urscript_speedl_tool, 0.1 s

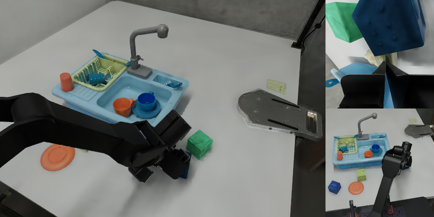R 11 529 340, 20 79 58, -64 56 -53, 0. Camera 569, 1 73 68, 100 -2 0

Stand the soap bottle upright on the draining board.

speedl(in_tool([0.012, 0.037, -0.020, 0.06, -0.05, 0.00]), a=5)
rq_move(255)
